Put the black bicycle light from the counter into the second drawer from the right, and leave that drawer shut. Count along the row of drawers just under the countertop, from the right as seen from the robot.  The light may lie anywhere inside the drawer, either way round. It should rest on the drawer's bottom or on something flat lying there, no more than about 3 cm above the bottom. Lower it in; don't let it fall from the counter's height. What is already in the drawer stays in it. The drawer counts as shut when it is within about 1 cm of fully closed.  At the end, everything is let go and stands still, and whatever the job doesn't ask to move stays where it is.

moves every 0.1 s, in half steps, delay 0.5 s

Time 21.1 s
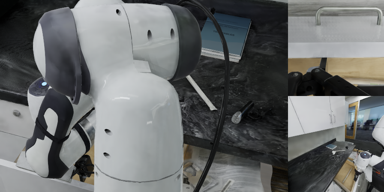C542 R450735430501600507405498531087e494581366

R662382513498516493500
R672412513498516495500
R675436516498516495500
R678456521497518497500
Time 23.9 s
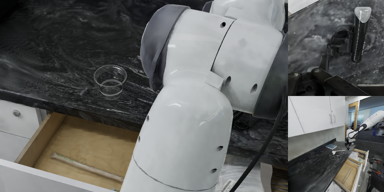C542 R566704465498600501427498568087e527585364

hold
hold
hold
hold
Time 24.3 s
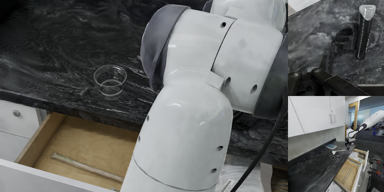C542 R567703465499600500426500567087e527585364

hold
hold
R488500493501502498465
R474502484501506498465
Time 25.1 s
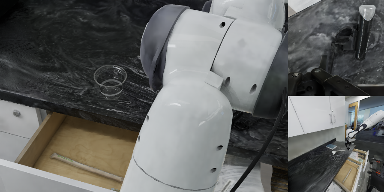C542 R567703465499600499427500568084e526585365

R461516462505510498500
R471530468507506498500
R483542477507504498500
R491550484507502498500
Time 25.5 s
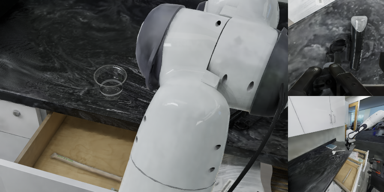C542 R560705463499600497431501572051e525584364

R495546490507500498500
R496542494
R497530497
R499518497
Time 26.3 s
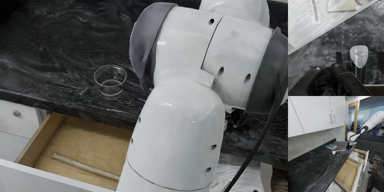C542 R555715458499600498434501575052e523584364

R498502495
R498500493
R498496493
R500492496
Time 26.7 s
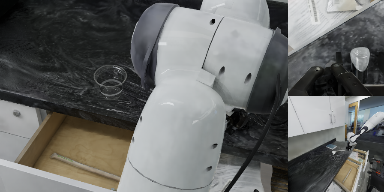C542 R555715458499600498434501575052e524584365

R500492496
R501494498
hold
hold
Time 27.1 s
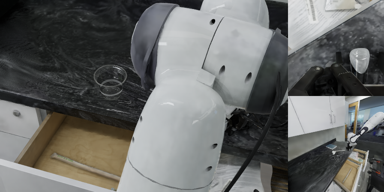C542 R555717458500600500434500575052e524584365

hold
hold
R500502500497502501460
R500502500497502501460
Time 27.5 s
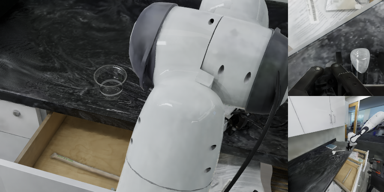C542 R555715458500600501434500575052e523584364

R500502500497500501460
R500502500497500501460
R500502500497500501470
R500502500497500501475
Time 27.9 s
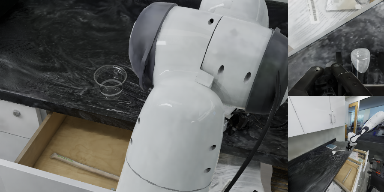C542 R555715458500600501434500575049e523584364

R500502500497500501475
R500502500497500501475
hold
hold
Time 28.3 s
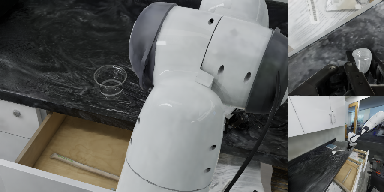C542 R555715458500600501434500575024e523584364

R500502504
R500502504
R500486504
R500468504
R486440508502502501490
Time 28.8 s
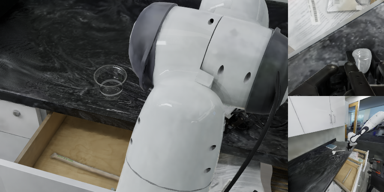C542 R555715457500600499434500575024e523584364

R471412510503504499490
R420416515500516500490
R373430519500526500490
R334456522497534501490
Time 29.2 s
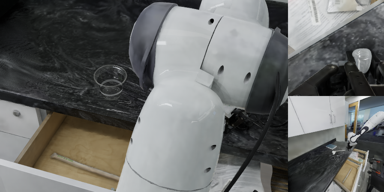C542 R555715457500600499434501575024e523583364

R315474521497536501490
R313486514497538501490
R319490510497540501490
R325490501497542501490
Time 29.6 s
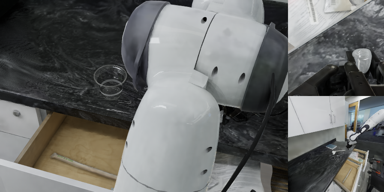C542 R549706460501600498439502579024e519581363

R327490495496542500490
R328490487496542500490
R325490484496542500490
R323490483497542503490
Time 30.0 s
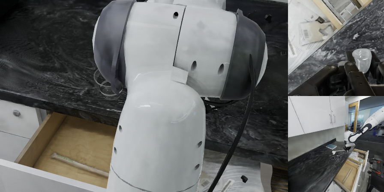C542 R519704465501600495454505589024e510580364

R322492481497542503490
R322496481494542504490
R321502483494542504490
R328522485494542504490
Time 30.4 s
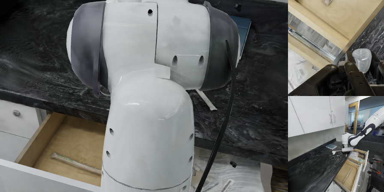C542 R492705464501600492473508596024e503580365

R337540486494542504490
R362558487494538504490
R385566494493534506490
R414560502497526508490
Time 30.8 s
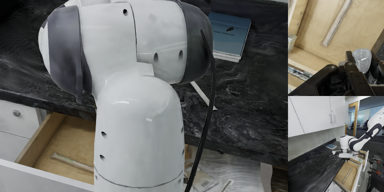C542 R465704460501600490493510599024e495581366

R434550510499522508490
R458528514501516509490
R473510516504510508490
R481498516504506508490
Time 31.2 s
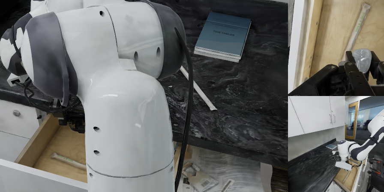C542 R444712456501599487512513598024e488585371

R484492513505506508490
R483492511505504508490
R484494509504504508490
R488494504504502506490
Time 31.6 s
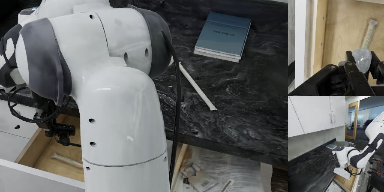C542 R437719455500599484519515597024e485590375

R493496502
hold
R501498496
R504498495
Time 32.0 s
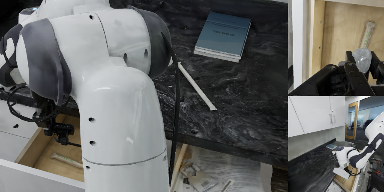C542 R436719457498599485520515597024e485590375

R504498495
R504498495
R504498495
R504498495
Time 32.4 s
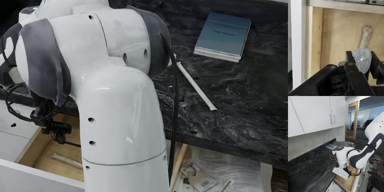C542 R435718458496599487521514597024e485590375

R503498497
R501498496
hold
hold
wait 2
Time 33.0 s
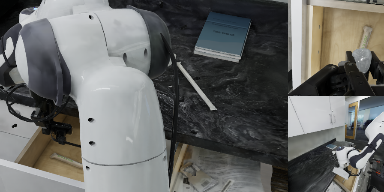C542 R435718457496599487520514597024e485590375

hold
R498518499
R497538497
R496566492
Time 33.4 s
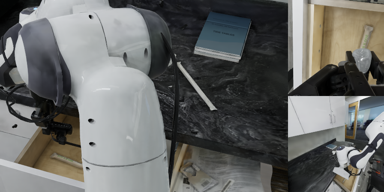C542 R436718457496599487520514597024e485590375

R495588492
R493612491
R493626491
R492626493
R491622495
R492604497
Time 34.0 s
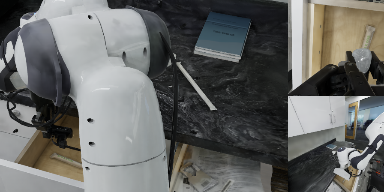C542 R436723455496599487520513597024e484591376

R491590501
R492568505
R492554510
R493536514
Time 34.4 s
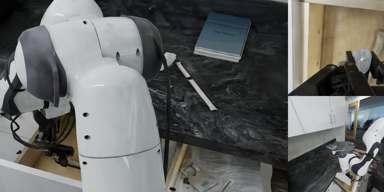C542 R435740452495599487520514597024e481598381

R494524517
R493516519
R494514517
R495514513
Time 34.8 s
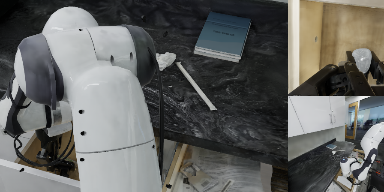C542 R435751450495599486520514597024e480603385

R497512508
R499508502
hold
R501502496
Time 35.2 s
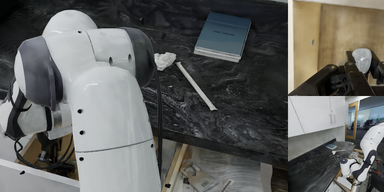C542 R434752451495599487520514597024e479605386

R502502494
R502502494
R502502494496502499515
R500502494496502499516
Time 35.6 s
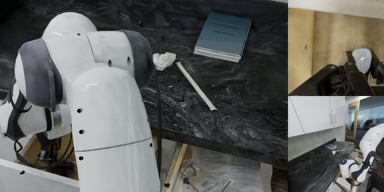C542 R434754453496599488520513597024e479606387

R502502494496500499515
R501502496498500499509
hold
hold
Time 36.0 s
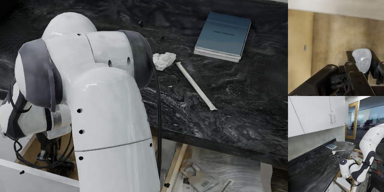C542 R434754453496599488520513597024e479606387

hold
hold
hold
hold
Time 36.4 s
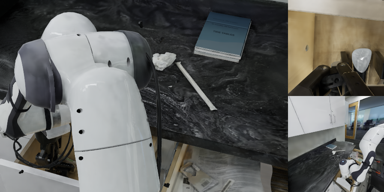C542 R434754452496599487520514597040e478606387

hold
R502482501
R503462503
R504426508
R505390515
R507354509504484501500
R508332503506468502500
R506338477508444501500
R511354453511426500500
R516398410511416498500
R522436376511412498500
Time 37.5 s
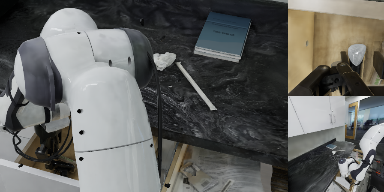C542 R435745455498599486520514597040e479602384

R525466352511410498500
R524480343515410499500
R525486341517410500500
R527486341517408500500
